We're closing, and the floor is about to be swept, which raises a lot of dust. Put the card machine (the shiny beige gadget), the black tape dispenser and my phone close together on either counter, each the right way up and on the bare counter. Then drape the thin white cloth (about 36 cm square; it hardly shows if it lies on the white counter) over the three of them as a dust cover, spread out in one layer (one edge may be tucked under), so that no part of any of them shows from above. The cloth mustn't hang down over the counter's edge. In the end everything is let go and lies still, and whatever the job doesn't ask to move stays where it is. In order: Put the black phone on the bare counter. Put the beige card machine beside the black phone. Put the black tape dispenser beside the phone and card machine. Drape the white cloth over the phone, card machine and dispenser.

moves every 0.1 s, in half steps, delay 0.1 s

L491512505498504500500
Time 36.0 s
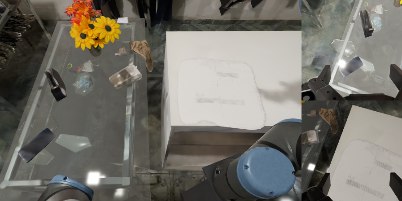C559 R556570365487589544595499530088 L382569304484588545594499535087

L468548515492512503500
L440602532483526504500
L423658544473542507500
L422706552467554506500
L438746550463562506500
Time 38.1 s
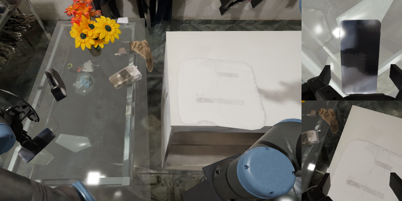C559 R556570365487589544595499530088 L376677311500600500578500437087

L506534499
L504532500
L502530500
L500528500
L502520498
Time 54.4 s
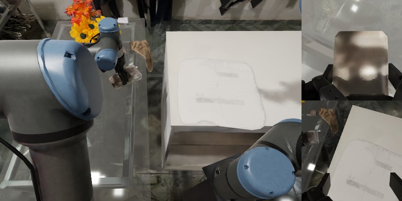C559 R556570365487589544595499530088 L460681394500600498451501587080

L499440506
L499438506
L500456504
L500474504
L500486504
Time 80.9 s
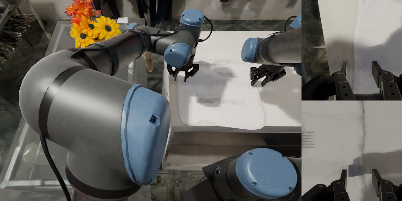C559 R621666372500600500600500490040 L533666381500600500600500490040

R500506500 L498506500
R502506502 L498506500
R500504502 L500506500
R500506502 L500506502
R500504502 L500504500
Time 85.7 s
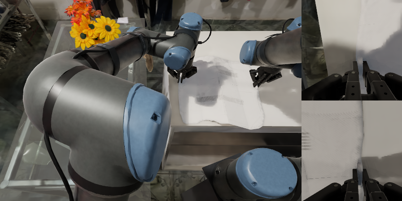C559 R621668373500600500600500490009 L533669381501600500600499490009

L500498500
L500496500
L500496500
hold
hold
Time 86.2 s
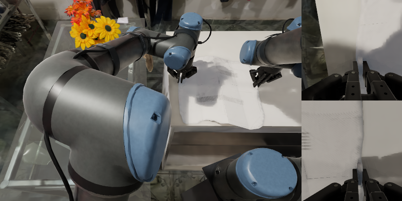C559 R621668373500600500600500490009 L533669381501600500600499490009

R498482502 L502478500
R496464502 L504460500
R488424501 L508418499
R480400502 L512384499
R456392499 L487380494
R436406493 L457394489
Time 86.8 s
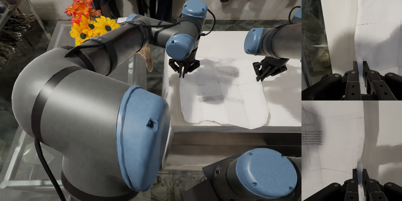C559 R618655372500600500600500490009 L534656380500600499600500490009

R413420486500498500492 L421408483502498500491
R403426485 L405416482
R395432484 L396420480
R393432482502498500492 L394422480
R393432482 L394420478
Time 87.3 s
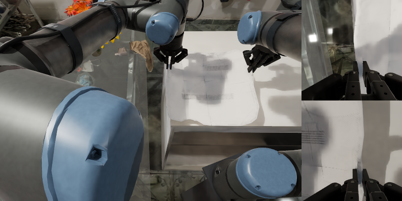C559 R595635369500600500600500491009 L513636376500600499600500491009

R395432482 L394422478502498500491
R395432484500498500492 L394422478
R395432482 L394424476
R395432482 L394424476502498500491
R395432482500498500492 L394422476
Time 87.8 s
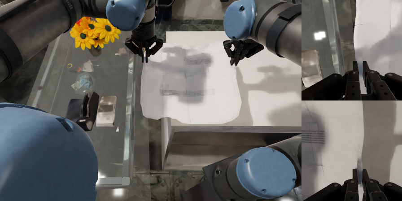C559 R571620365500600500600500492009 L488621371500600499600500492009

R395432484 L394422478
R395432482 L394424478500498500491
R395432482500498500492 L394426476
R396432480 L394426476
R395432482 L396422477
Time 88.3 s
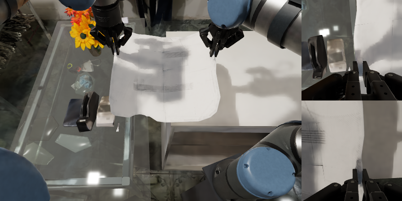C559 R547604361500600500600500494009 L464605366500600499600500494009

R395434482 L396424477502498500491
R395434482500498500492 L396422477
R395434482 L394422476
R397434483 L396424477502498500491
R397434483500498500492 L398426477
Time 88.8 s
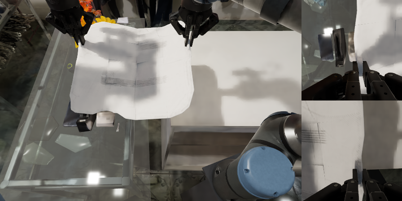C559 R523589357500600500600500495009 L440590361500600499600500495009

R421450485 L420440481
R441464489 L441452486
R474484495 L473474493
R488492499 L488484497
L500492498
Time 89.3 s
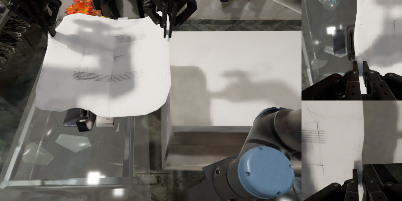C559 R511581355500600500600500495009 L428582358500600499600500495009

L500492498
L500492498
L500492498
L500494498
L500496498
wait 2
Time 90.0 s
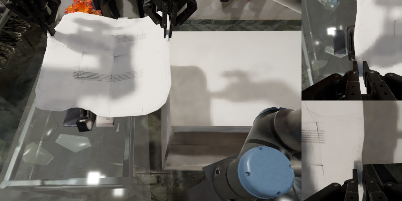C559 R511581355500600500600500495009 L428581358500600500600500495009

hold
R492510499 L494510499
R486520496 L488520499
R480528496500498498492 L482528496502498500491
R483526494 L482528496
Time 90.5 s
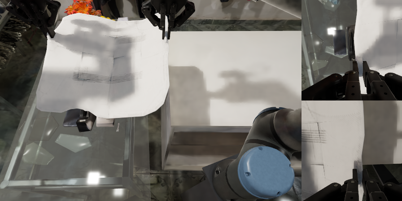C559 R510583354500600500600500496009 L427583358500600500600500495009

R480526496 L482526496
R488518497 L488518499
R486520496 L486518496
R484522496 L484520496
R480530496 L480526496
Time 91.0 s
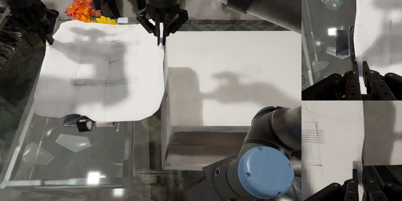C559 R506588354500600500600500496009 L423589357500600500600500496009

R480530496 L482526496
R481530494 L482526496
R481528494 L482526496
R482528496 L480526496
R482528496 L482526496
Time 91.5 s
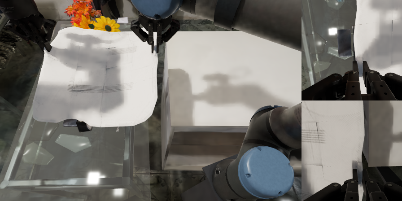C559 R502594353500600500600500496009 L419594356500600500600500496009

R480528496 L482526496
R480528496 L482526496
R480528496 L480526496
R480528496 L480526496
R480528496 L482526496500498500491
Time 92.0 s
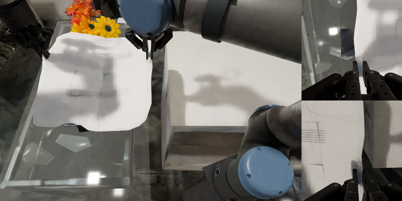C559 R497601352500600500600500496009 L415601355500600500600500496009

R482530496 L482526496
R483530494 L482526496
R481528494 L480526498
R480528496 L480528498
R480528496500498500492 L480528496
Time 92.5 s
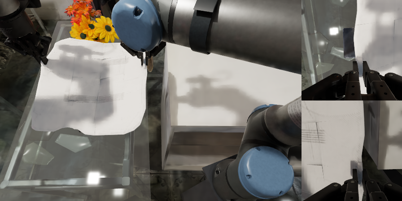C559 R493607352500600500600500496009 L410606354500600501600500497009

R482528496 L480532496
R481528494 L480530496
R482528496 L480530498
R481530494 L480534496
R482528496 L482536498
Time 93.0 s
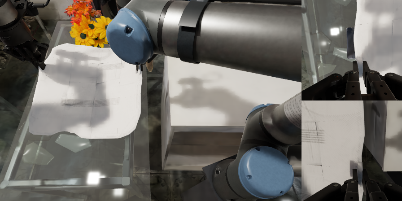C559 R489612351500600500600500497009 L407611353499600501600501497009

R481528494 L482534496
R482528496 L482534498
R482530496 L480534496
R482530496 L480536498
R481528494 L480534496
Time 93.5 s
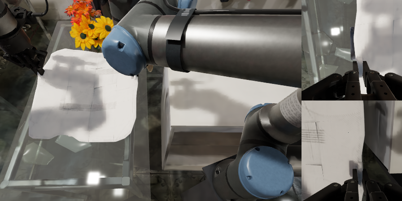C559 R485619350500600500600500497009 L402618352499600501600501497009

R481528494 L480534496
R482528496 L482534496
R482530496 L482536498498498498491
R482528496 L482534498
R481528494 L480534496
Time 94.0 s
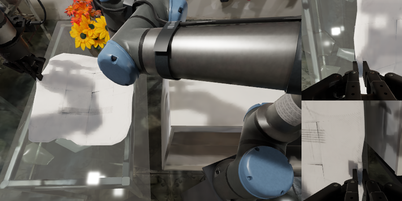C559 R481624350500600500600500497009 L398624352500600501600501498009

R481528494 L480534496
R481530494 L482536496
R482530496 L482534496
R482528496 L482534496
R482528496500498500492 L480534496
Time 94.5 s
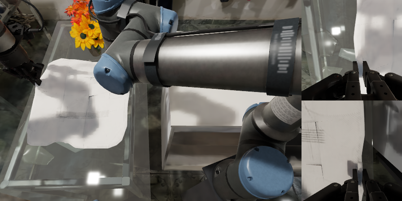C559 R476631349500600500600500497009 L393630351500600501600500498009

R483528494 L482536496
R483528494 L482534496
R485530494 L486536496
R486532496 L486538496
R490534497 L490540497
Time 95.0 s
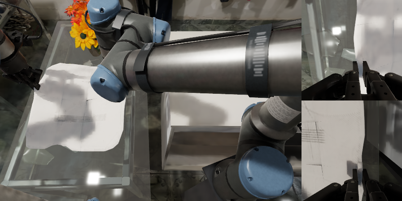C559 R472637348500600500600500498009 L390637350500600501600500498009

R490532497 L488538499
R490532495 L490538499
R489532495 L488538497
R488534497 L490540497
R490528497 L492534497
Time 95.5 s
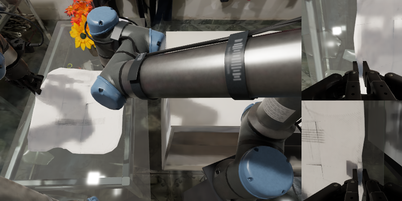C559 R470644348500600500600500498009 L387643349500600501600500498009

R498528498 L494536499
R502530496 L496536498
R504536498 L496540500
R504534498 L496540498
R506534499 L496542500
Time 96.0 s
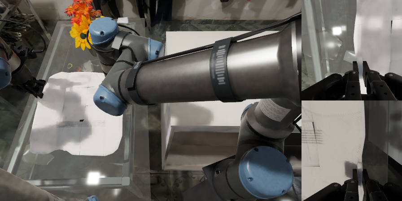C559 R470651347500600500600500498009 L386650349500600501600500498009

R506534499 L496542498
R506536501 L498540500
R504534500 L498540498
R504534500 L498540500
R504532498 L498540498
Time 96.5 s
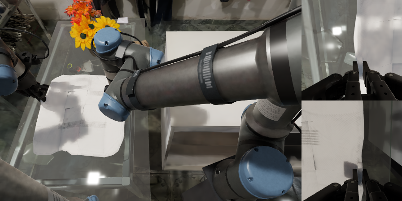C559 R471658347500600500600500498009 L385657349500600501600500498009

R504534498 L500540498
R502534498 L500540498
R502534498 L500540498
R502530498 L500538498
R502528498 L502534498
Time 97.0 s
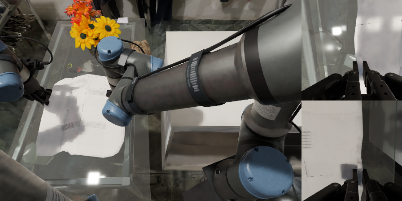C559 R471665347500600500600500498009 L385664349500600501600500498009

R502526500 L502532498
R502524500 L502528498
R502518498 L502524498
R500516498 L502522498
R500514498 L502522498
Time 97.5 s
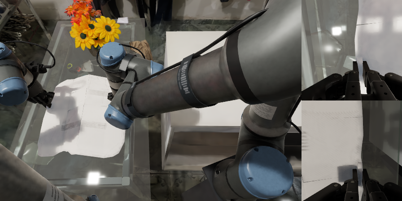C559 R471670347500600500600500498009 L385669349500600501600500498009

R500516498 L504524498
R500514498 L504522498
R498514498 L504520498
R498512498 L506518499
R498512498 L506518499
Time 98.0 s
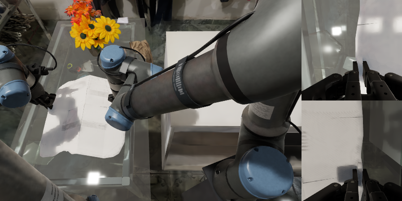C559 R471673347500600500600500498009 L385672349500600501600500498009

R500510498 L506518499
R500510498 L504516498
R500508498 L504514498
R498508498 L504514498
R500508498 L504514498
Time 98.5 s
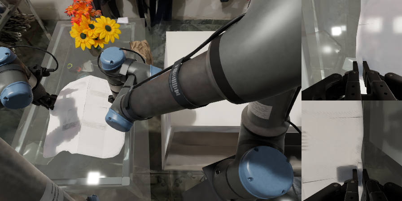C559 R470675348500600500600500498009 L385674349500600501600500498009

R500508498 L504514498
R500508498 L504514498
R500508498 L504514498
R500508498 L504514498
R500506498 L504514498
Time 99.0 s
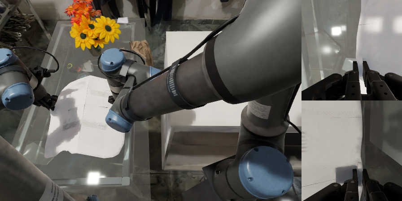C559 R470676348500600500600500498009 L385675349500600501600500498009

R498506498 L504514498
R498506496 L504514498
R498508498 L506514499
R500506498 L504512498
R500504498 L504510498
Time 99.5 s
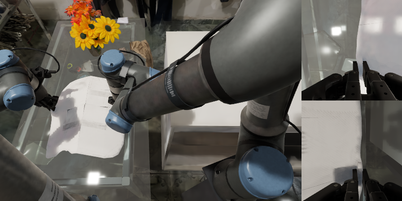C559 R470677347500600500600500498009 L386676349500600501600500498009

L502508498
L502508498
L502508498
L502506498
hold
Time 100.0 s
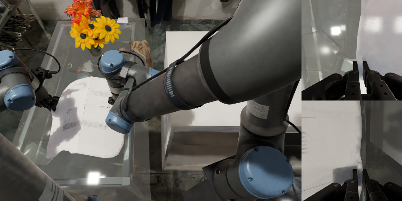C559 R470677347500600500600500498009 L386677349500600500600500498009

hold
hold
hold
R502500500500500500514 L500500500500498500514
R504500500500500500514 L498500500500498500513
R506500501500500500514 L496500500500500500513
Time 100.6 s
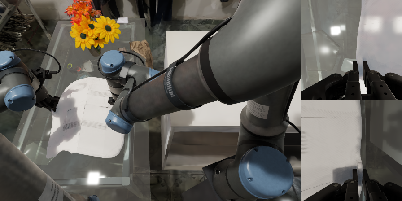C559 R470677347500600500600500498013 L386677349500600500600500498013

R506498501500500500505 L492498499
R508482501 L490484501
R508468501 L490470501
R512438501 L488436503
R514418502 L483408504
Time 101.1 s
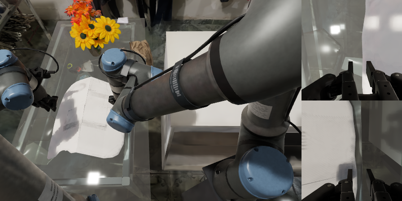C559 R472674347501600500600499498023 L385675349501600499600499498022

R514390504500500502538 L479382504502500502538
R514380502500500502538 L479374504502500502538
R516372502502500502537 L479368504502500502537
R516372502502500500525 L480368502502498500523
R514390504502500500513 L482384502502498500509
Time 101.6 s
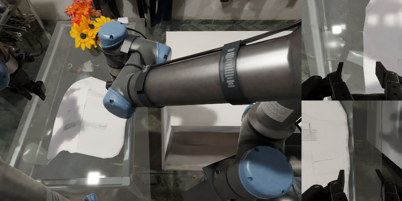C559 R476649347501600500600499498054 L381650349501600500600499498055

R512408503 L484400502
R508450503 L490442501
R504476502 L494470499
L500492500
L500492500
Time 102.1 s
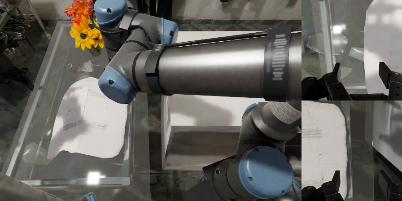C559 R478635347501600501600499498061 L379636349501600500600499499060

L500492500
L500494500
hold
hold
hold
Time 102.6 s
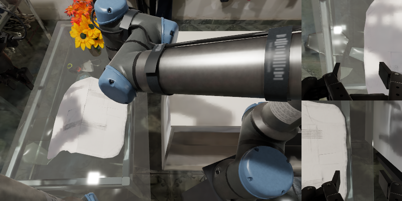C559 R478635347500600501600500498061 L379635349500600500600500499060

hold
hold
hold
hold
hold
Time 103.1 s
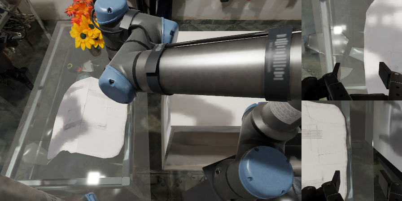C559 R478635347500600501600500498061 L379635349500600500600500499060

hold
hold
hold
hold
hold
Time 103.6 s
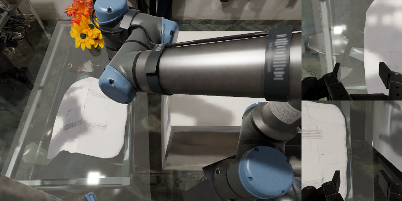C559 R478635347500600501600500498061 L379635349500600500600500499060

done
